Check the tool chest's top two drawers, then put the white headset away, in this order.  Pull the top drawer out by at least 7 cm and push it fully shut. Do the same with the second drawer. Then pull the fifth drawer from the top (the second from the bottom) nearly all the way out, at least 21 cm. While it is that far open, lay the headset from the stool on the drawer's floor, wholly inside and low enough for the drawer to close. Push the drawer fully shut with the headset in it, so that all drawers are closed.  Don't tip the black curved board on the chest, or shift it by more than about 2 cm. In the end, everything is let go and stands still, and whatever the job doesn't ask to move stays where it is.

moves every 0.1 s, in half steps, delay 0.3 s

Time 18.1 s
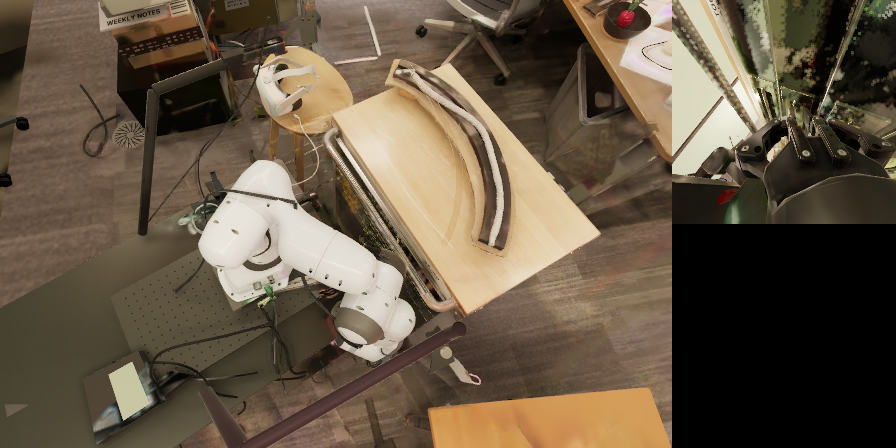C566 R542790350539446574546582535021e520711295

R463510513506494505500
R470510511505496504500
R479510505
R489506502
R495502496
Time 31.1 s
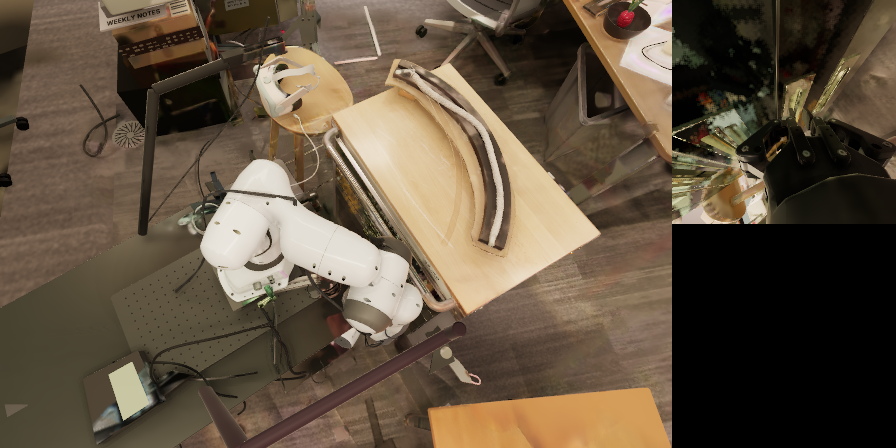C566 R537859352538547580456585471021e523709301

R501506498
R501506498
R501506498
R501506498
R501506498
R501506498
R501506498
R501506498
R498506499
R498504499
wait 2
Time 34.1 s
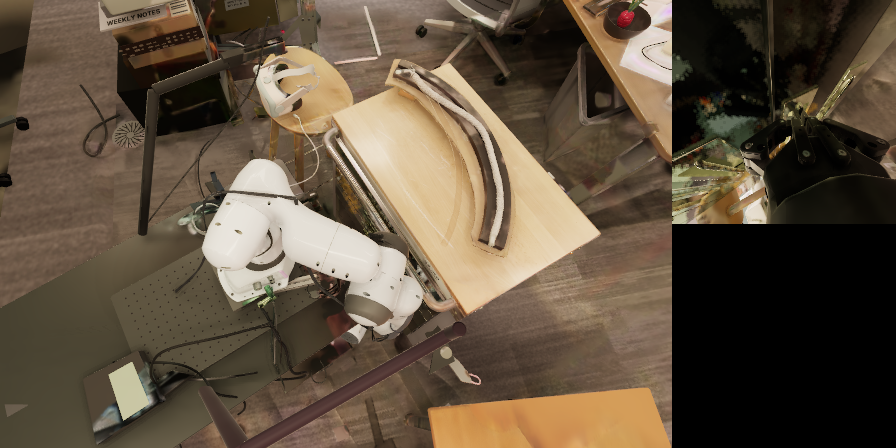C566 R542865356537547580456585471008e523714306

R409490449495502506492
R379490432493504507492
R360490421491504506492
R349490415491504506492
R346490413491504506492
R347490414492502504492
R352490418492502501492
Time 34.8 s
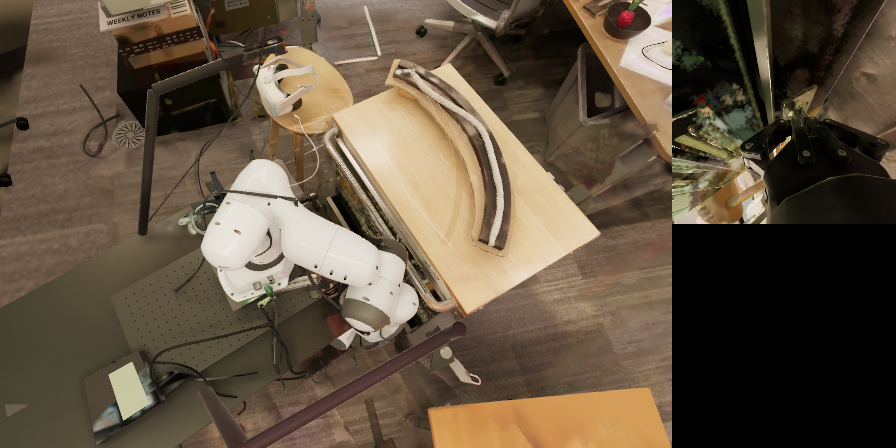C566 R527865347537550578452583471008e522713301

R365490424494502501492
R376490430e446504424
R395490441e447504427
R409490449
R428490460498498496492
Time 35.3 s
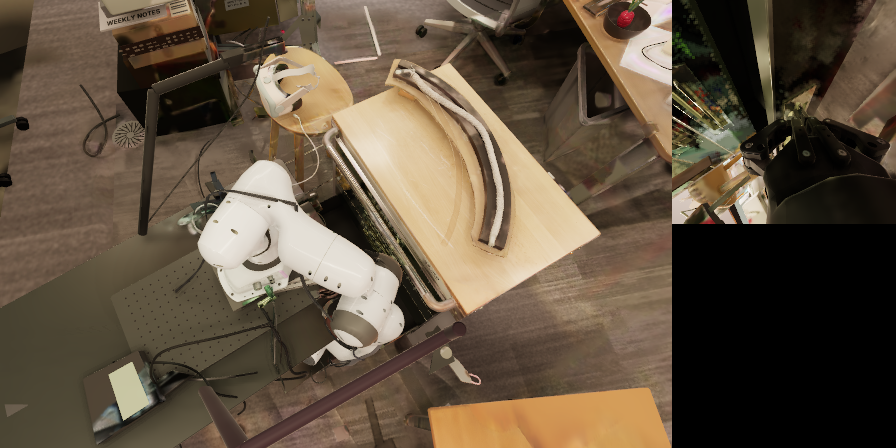C566 R505865335536554576448580468008e517714293

R443490469
R458490477e466494455
R467490481501496496492e466492455
R468490482
R468490482
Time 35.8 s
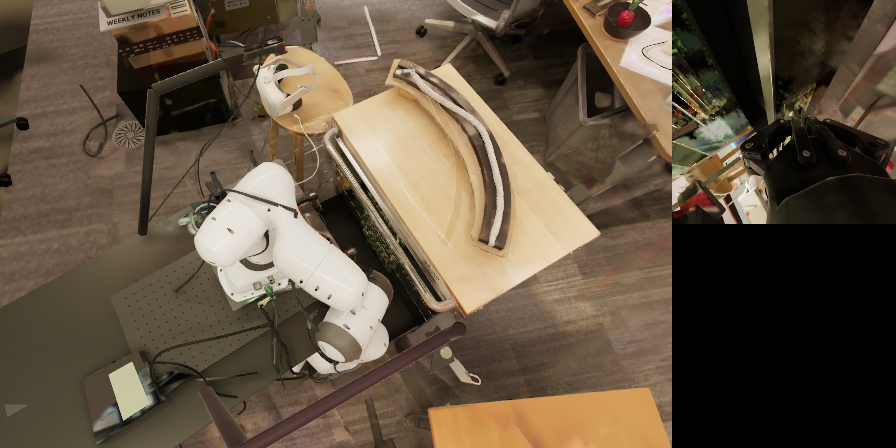C566 R491865327536555576447579468008e511716286

R468490482
R468490482
R468490482
R468490482
R468490482
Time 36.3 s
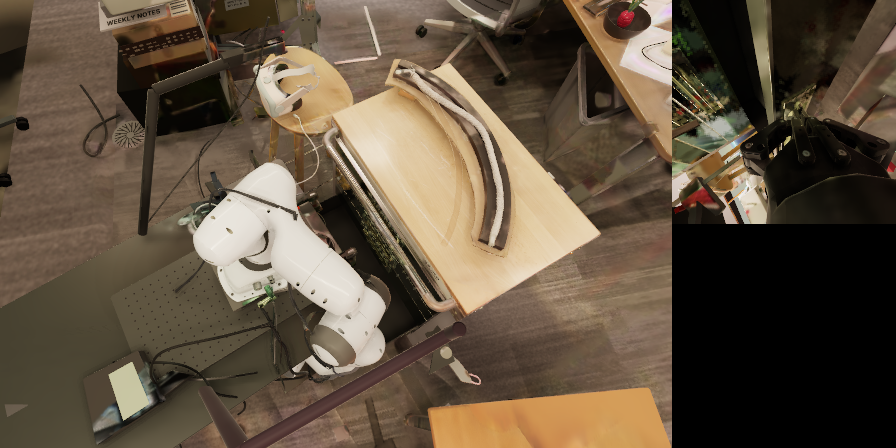C566 R491865327537553577449580469008e509716283

R468490482
R478490489
R489490495
R487492493497498500514
R486494492497498500513e476484465
R482490494499496502522e474484461
R487484501503498500513
R476474505503498502509
R463468510502496504500
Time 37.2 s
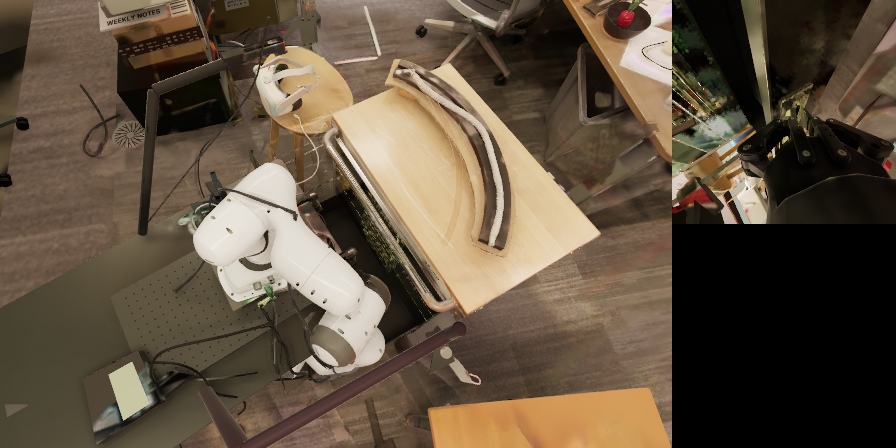C566 R489865327534554577448579467021e508716283

R455476504498492503491
R452484495490486503491e485472469
R465508467477480498493e487474473
R481528444466476493500
R506538437455480487500
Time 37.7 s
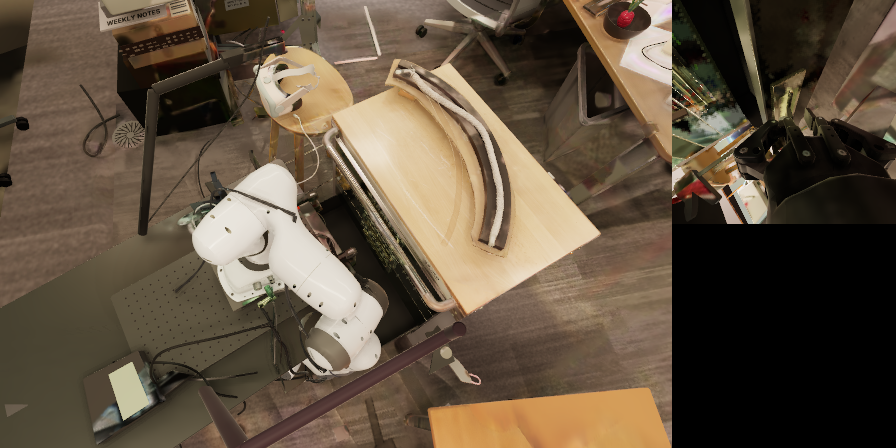C566 R484865327530555578447578466024e507716281

R526546437447482484500
R531542453445478487500
R531534468446470493500e515480506
R528524471452458498500e530480524
R529516469460448501500
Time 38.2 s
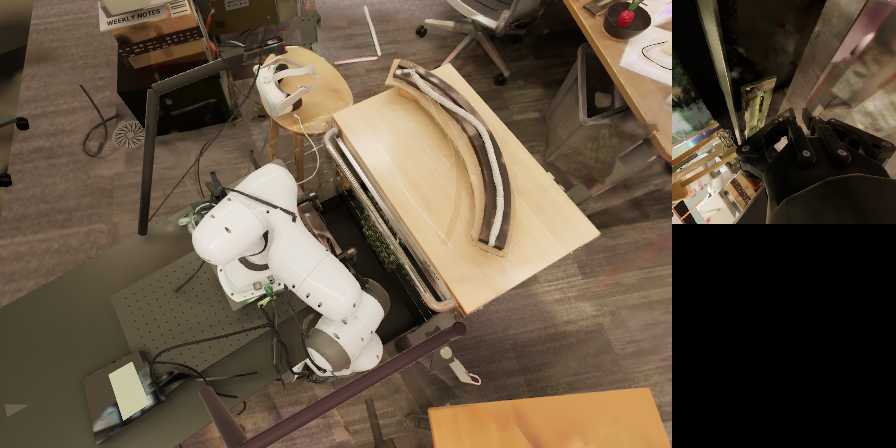C566 R481873315522573565455567441020e508714281

R534510446466440503500
R537508425469434502500
R528504399476432502500
R513500379479430505500
R501492362484430508500
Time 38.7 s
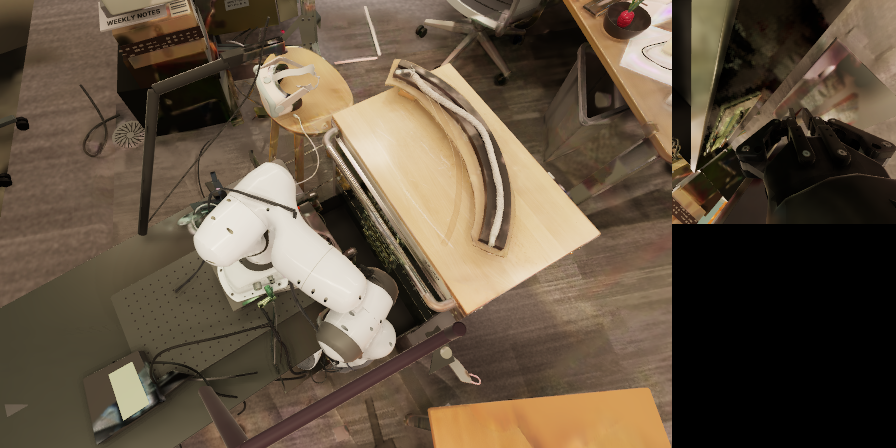C566 R485879307508588546475547415020e513713287

R493486357487432511500
R496474362491434516500e517494527
R501466370493434520500e519494531
R493448379496438526500
R484430385495440531500
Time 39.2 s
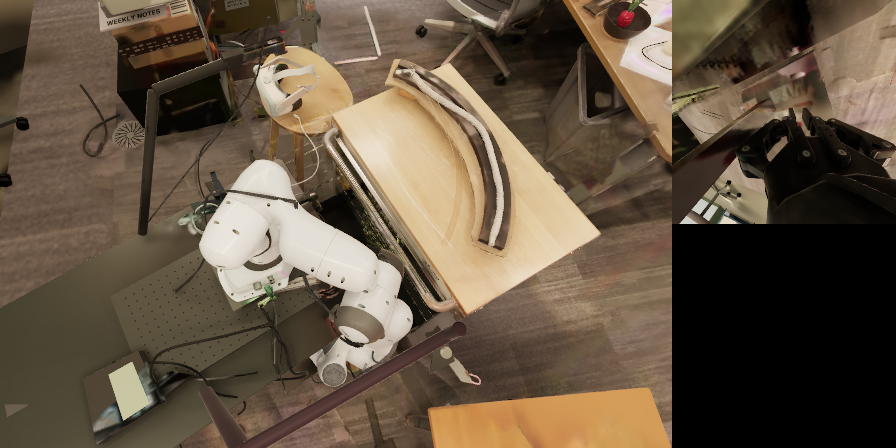C566 R490879283487593533514535407020e520712297

R471406397497444538500
R462388406498446543500e535464560
R449368416498450548500e534456562
R443354425498454550500
R439332434500458552500
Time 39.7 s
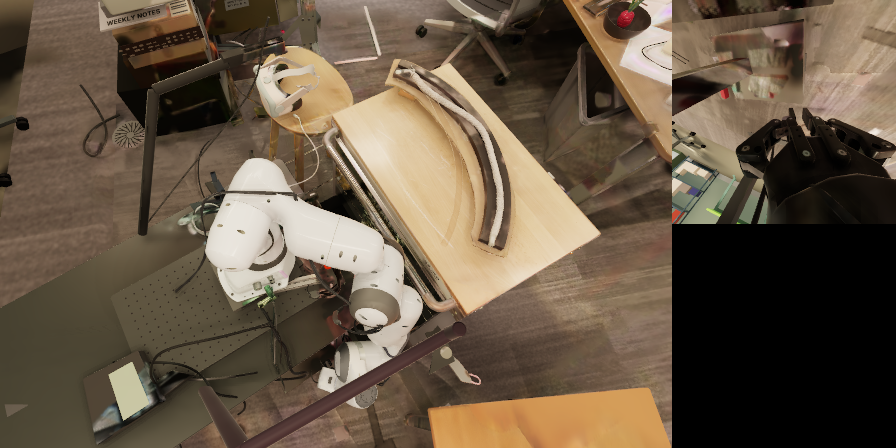C566 R490867255458590516547536419020e525710307

R441316442501460553500
R444300462505464551500e531414569
R447292481509468546500e530398568
R457288516521472540500
R465284541530476534500
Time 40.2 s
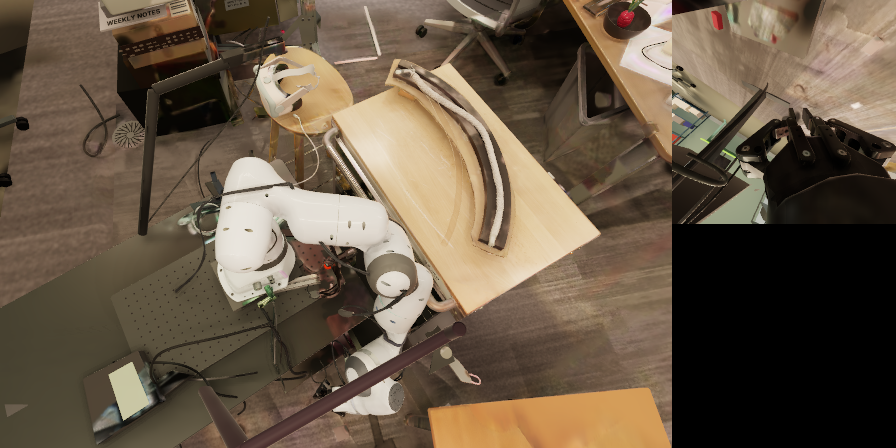C566 R484844239433574497557548433020e530705319

R477300570539478528500
R483316589544478522500
R486346598545480516500
R486368598545482513500
R481398588540486509500
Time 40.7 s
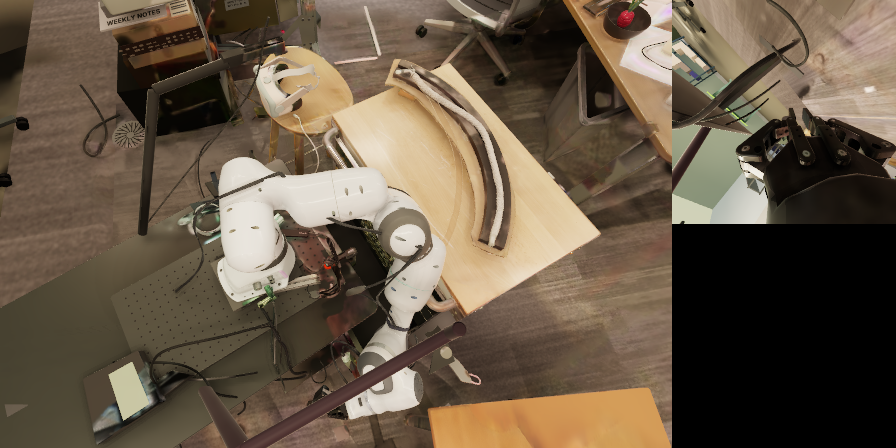C566 R482805237418556485555567451020e533688334

R478418575534490507500
R476448554526496504500
R475468538520498502500
R476482527516500502500
R476486520513502502500
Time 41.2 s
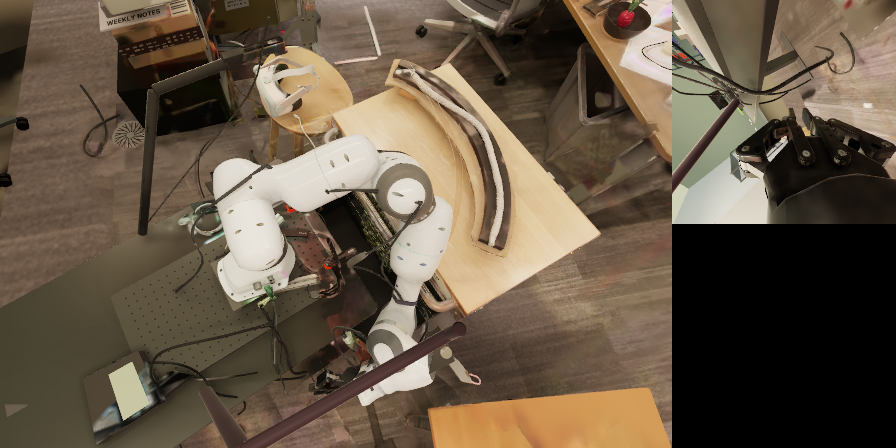C566 R484787248416553485555577468020e531672345

R478488516512502504500
R481490516512502504500
R485492514510502500500
R490496510508502499500
R495498506504502498500
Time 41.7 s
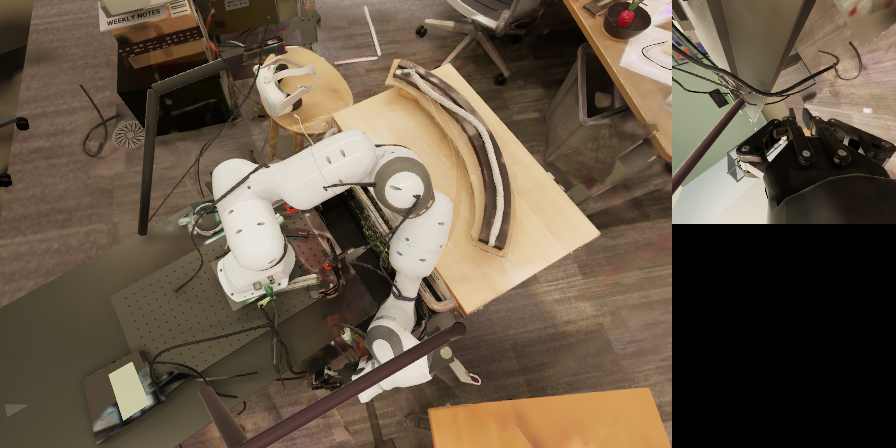C566 R482786250416552487554579471020e531668346

hold
hold
R501504498
R501504498
R501504498
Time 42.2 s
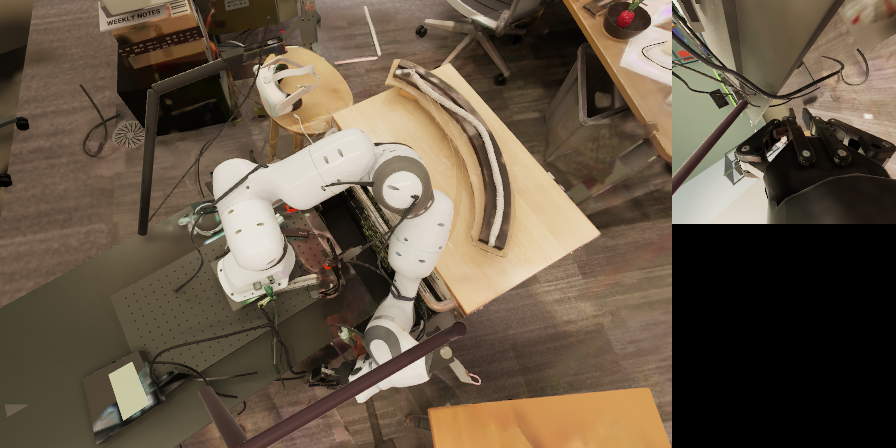C566 R481784252416553490554580473020e530666345

R501504498
R501504498
R501504498
R500504497
R500504497
R501502496
R501502496
R501502496
R501502496
R501502496
R501502496
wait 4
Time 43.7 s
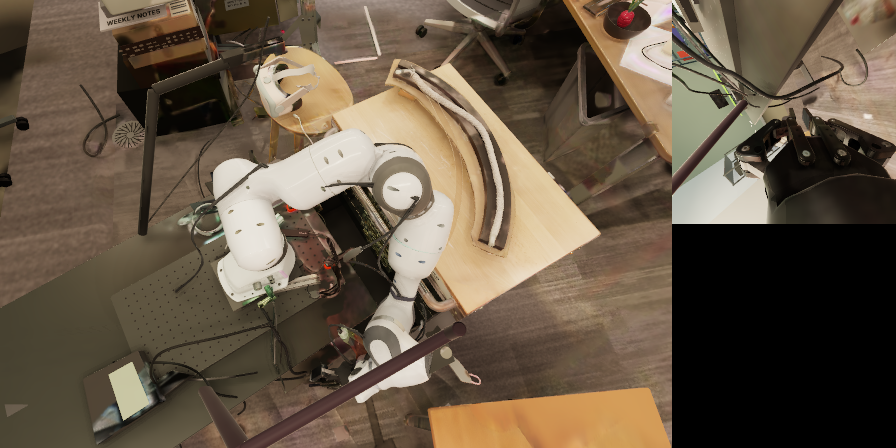C566 R481785252416553489554580473020e530666345

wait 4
R504470522510494503500
R506440544518488506500
R508406592535476510500
R509380637548470515500
R509386682560466516500
R504400710564464517500
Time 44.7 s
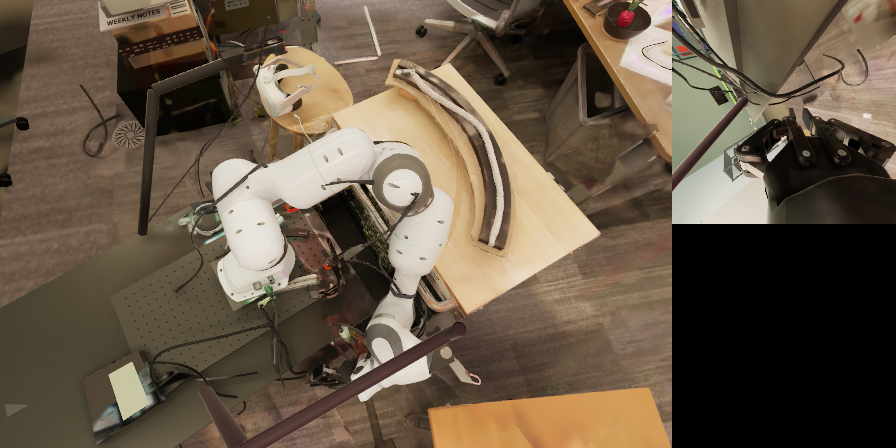C566 R482781253415550486552583479020e527662350

R497418720567464516500
R489428719567462516500
R486432714564462517500
R485436711564460517500
R484436710564458517500
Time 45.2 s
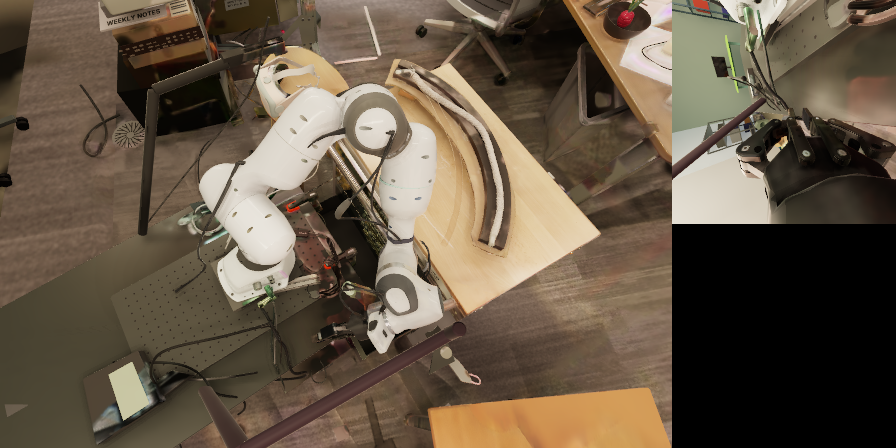C566 R486766282413544480542590513020e513644366

R482436709562456517500
R479434707560454516540
R480430702557452517540
R480428698555450515540
R484426696551450515540
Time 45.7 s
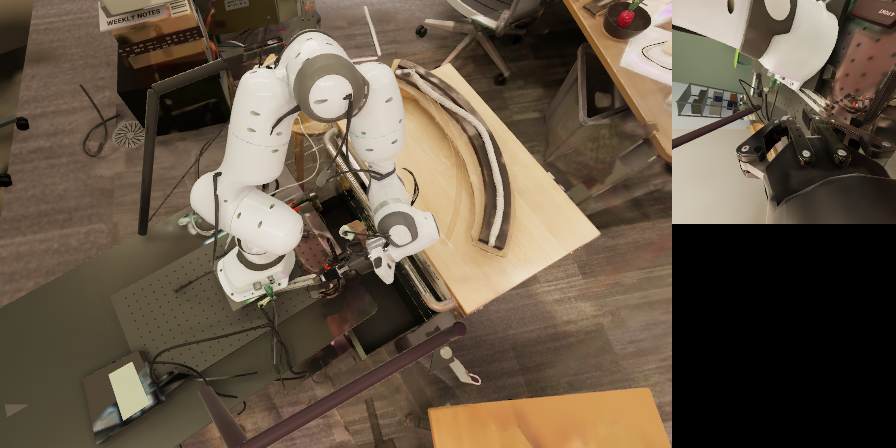C566 R486757320415542469523583550022e490625370

R491426696547450514540
R496428697545450513535
R499432696542450513526
R499436696539452514517
R500442695537452514507
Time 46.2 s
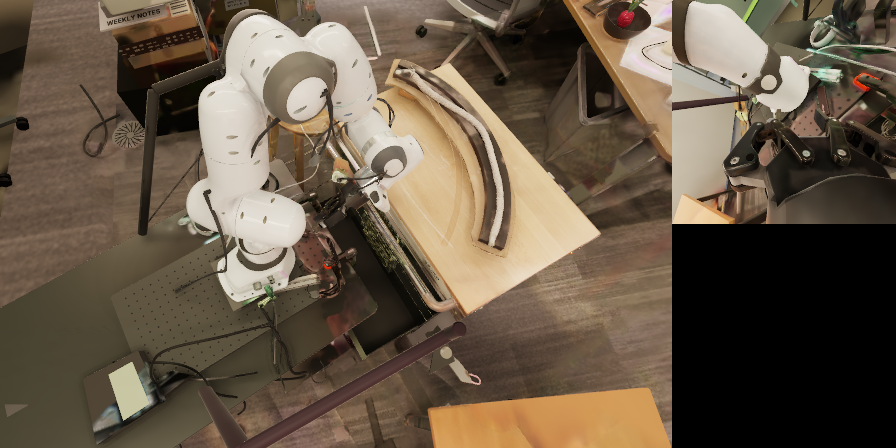C566 R484747356425547454496566575065e475614363

R501448696535452513500
R504456696532450513500
R503464697532450513500
R502476699531448515500
R501486700530448517500
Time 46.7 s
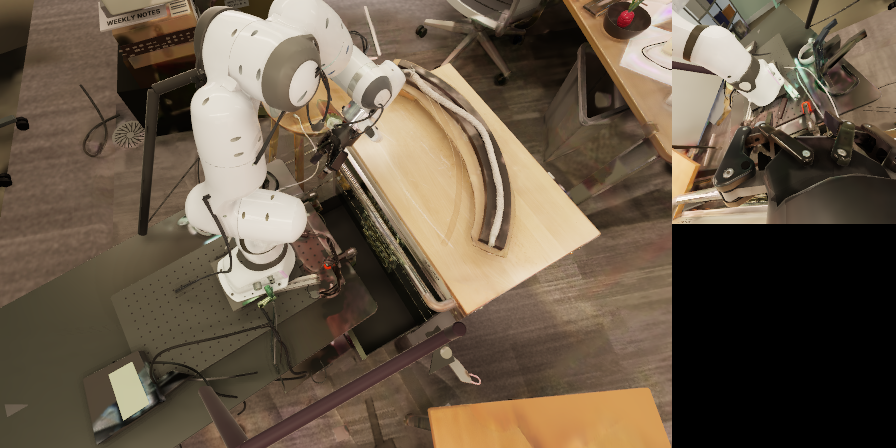C566 R483738393440558445469546583087e468613367

R498498701530446517500
R494508703530444517500
R479516697528440516500
R463522691528438516500
R442524675526436512500
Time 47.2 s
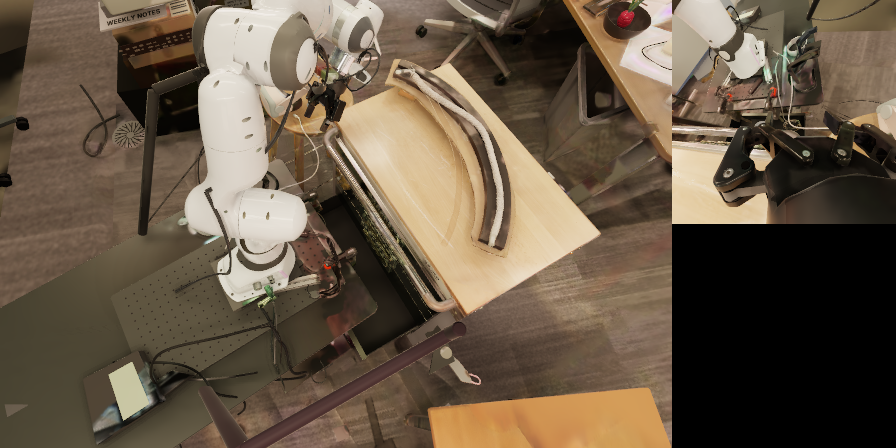C566 R482734430456569443441526577087e465621380

R428522660526432509500
R419520646525430506500
R414518640526430504500
R410518635528432503500
R410518635530432502500
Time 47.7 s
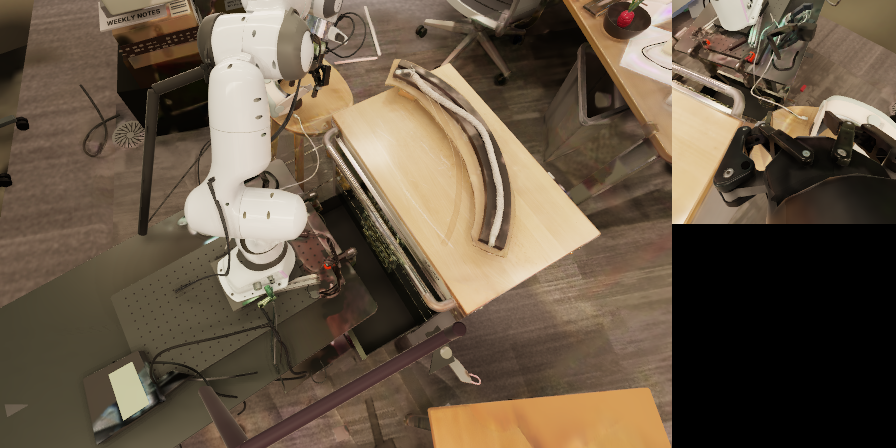C566 R470738462473578444416509553087e461634395

R414518626530436502500
R420516617529440501500
R435514601526448502500
R446512589522454501500
R462510573519462501500
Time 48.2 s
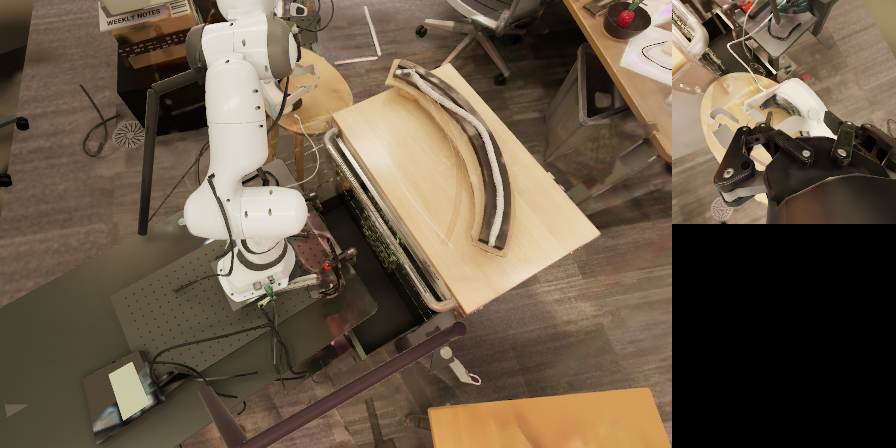C566 R447741486495589454401501514087e451645403

R471508561514468501500
R490504542509478501500
R502502528504486501500
R510500520503490500500
R512500514502492501500
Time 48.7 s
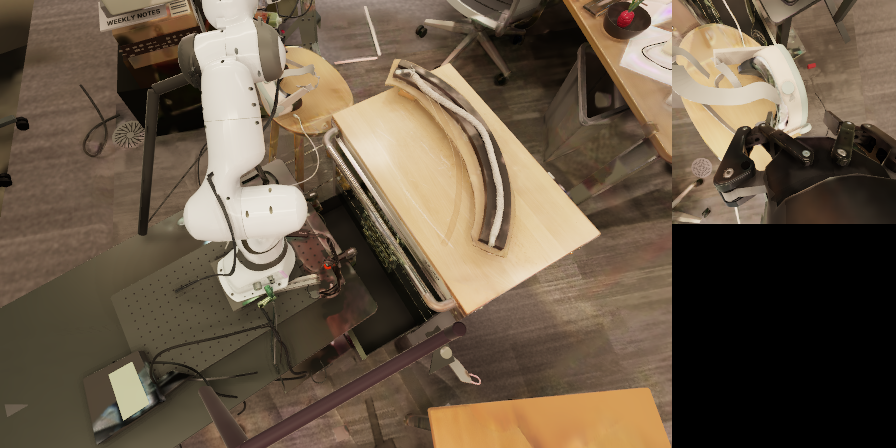C566 R437743497503593463400500494087e446651406

R513498509502494501500
R513498507500494500500
R511498505
R509500504
R506500499
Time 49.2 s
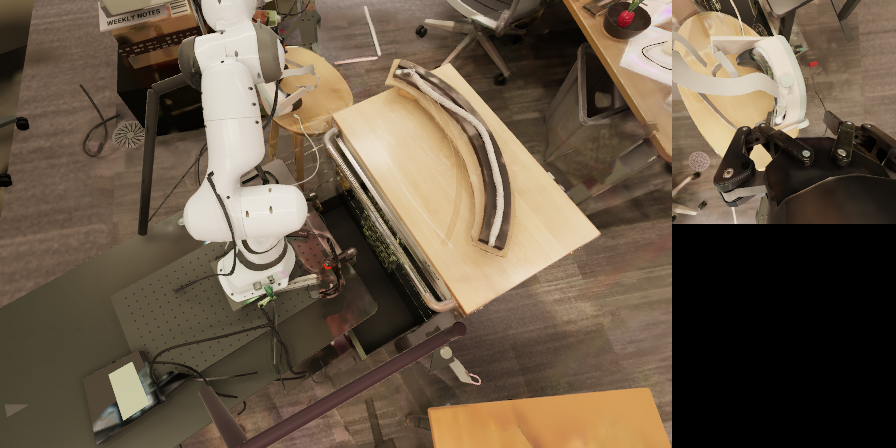C566 R436743499504594465400500491087e445653407

R504500495
R502498494
R499496494
R500496497
hold
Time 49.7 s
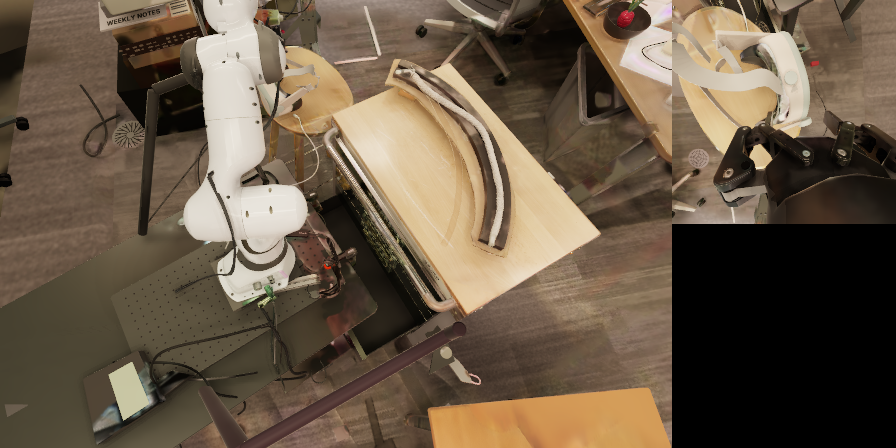C566 R437744500504594465401500489087e445654407

hold
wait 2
R501522486493500500500
R502542474487500498500
R504566464481500499500
R504582461480500498500
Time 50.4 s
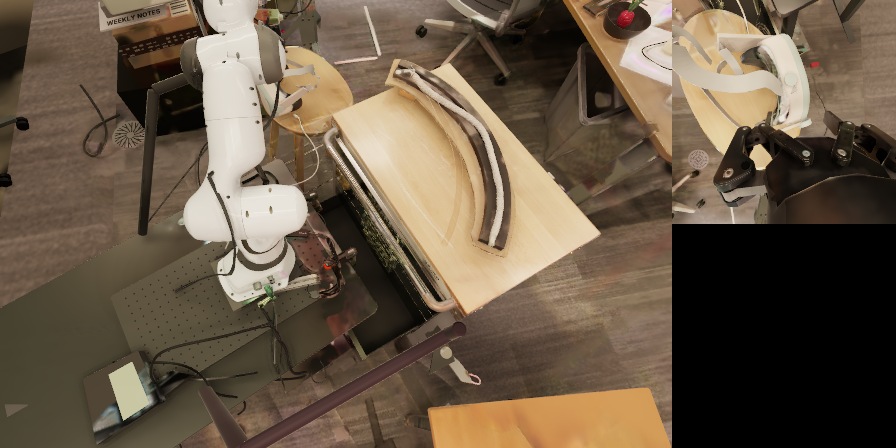C566 R437743500504593465401500489087e445655408

R503582465486500499500
R504576471493500500500
R502552480
R502534487
R500516493
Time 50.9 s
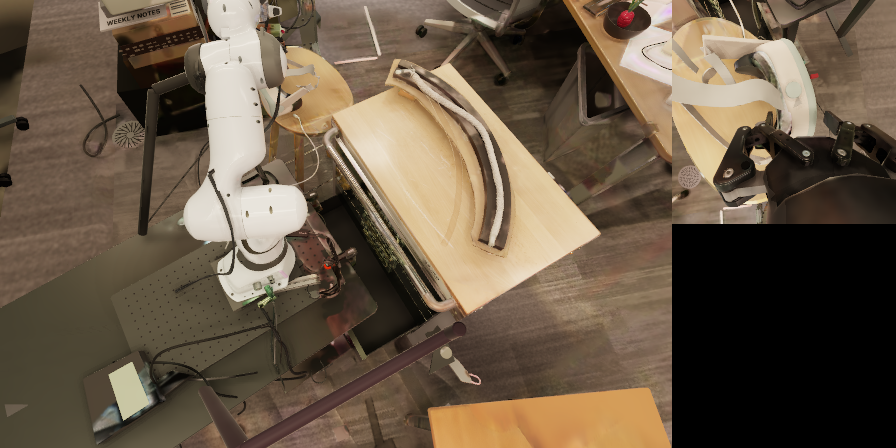C566 R438755493505589454401500489087e445660410

R501506496
hold
hold
R500500497504500501460
R500500497504500501460
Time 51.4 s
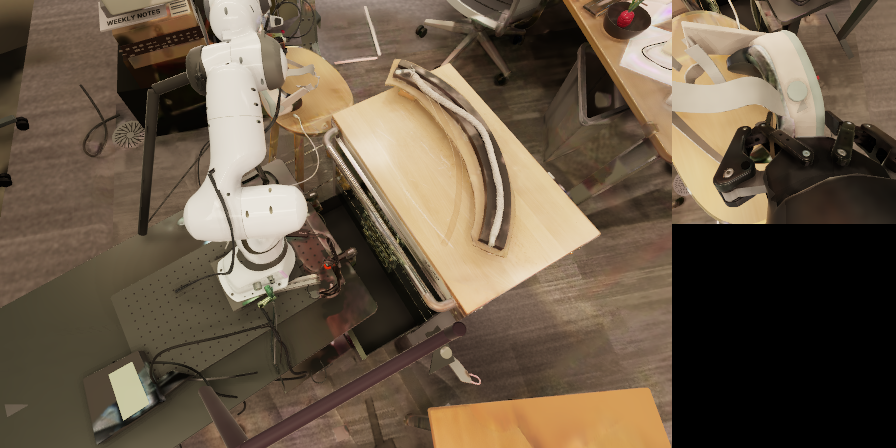C566 R438760491506588453401500489087e445661410

R500500493502500501460
R500500490500500500460
R499502487499500502460
R499502487497500500460
R500502490
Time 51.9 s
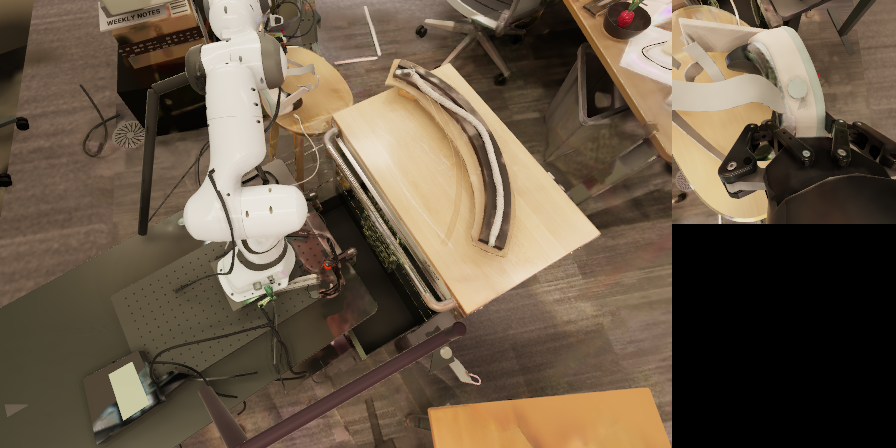C566 R438760492505589455401500489073e445660410

R499500494
hold
hold
hold
hold
